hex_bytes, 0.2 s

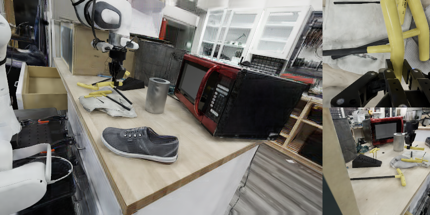R -184 212 741, -1 100 -1, -64 0 77, 20. Camera 311, 7 37 93, 98 -19 0

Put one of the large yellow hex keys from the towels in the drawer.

8CF9227D98007F46D2FFF
